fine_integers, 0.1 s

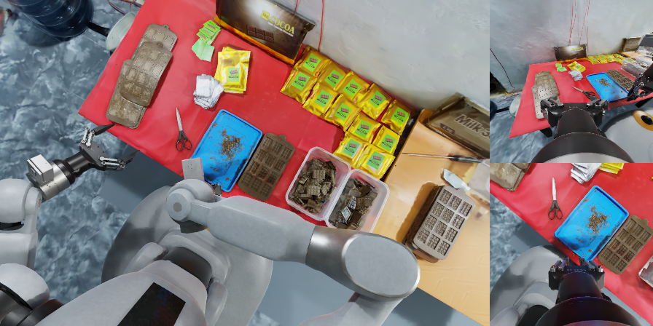R 278 64 36, 4 4 -100, 63 -78 0, 32. L 296 330 122, 78 -22 -59, -27 -96 0, 102. Camera 355 -19 895, 6 3 -100, 50 -87 0
27822,6404,3631,-29433,-10382,-829,3237,29575,33044,12156,26682,-3713,13557,10180

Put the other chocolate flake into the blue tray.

27791,6421,3120,-29462,-10301,-832,1856,29575,33044,12156,26682,-3713,13557,10180
